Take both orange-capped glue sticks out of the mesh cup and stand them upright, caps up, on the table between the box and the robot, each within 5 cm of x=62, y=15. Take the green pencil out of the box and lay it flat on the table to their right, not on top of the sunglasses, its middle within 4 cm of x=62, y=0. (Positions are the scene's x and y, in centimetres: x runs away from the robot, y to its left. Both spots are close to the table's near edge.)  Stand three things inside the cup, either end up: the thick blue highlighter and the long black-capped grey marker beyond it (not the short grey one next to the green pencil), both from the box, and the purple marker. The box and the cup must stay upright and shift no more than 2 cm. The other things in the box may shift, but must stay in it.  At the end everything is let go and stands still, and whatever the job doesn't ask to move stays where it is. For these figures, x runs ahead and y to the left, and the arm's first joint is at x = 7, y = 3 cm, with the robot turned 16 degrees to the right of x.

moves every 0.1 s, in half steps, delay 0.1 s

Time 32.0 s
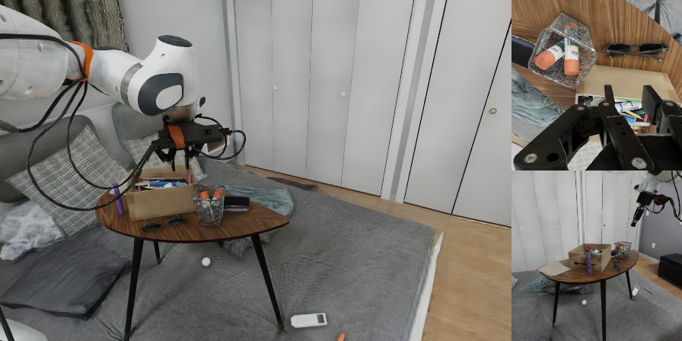C524 R444585443485593533408500460034e403514313

R500496512
R500500507
R501502503
hold
hold
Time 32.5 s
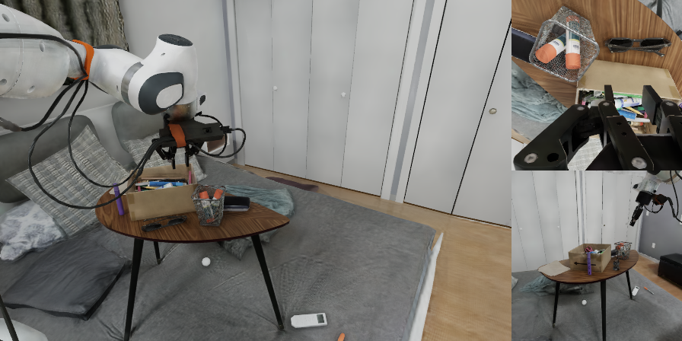C524 R444585445485593534409501459034e403514315

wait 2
R521528528490486490500
R540556555478470478500
R558584580466458467500
R570604596458452460500
R562606593464462466500
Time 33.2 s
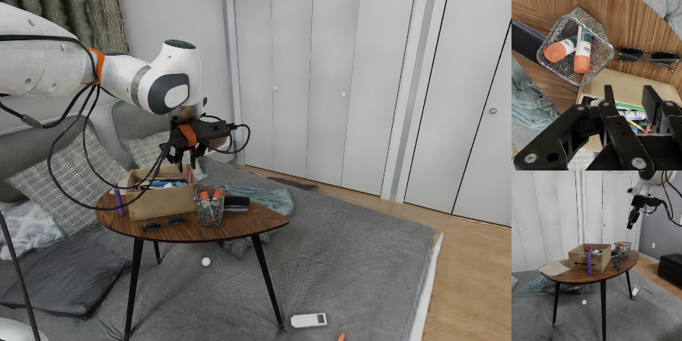C524 R449591451490596526416506446034e405516325

R551600580471472474500
R537582556481484485500
R530564536487490490500
R523538520492496493500
R521522512497498494500
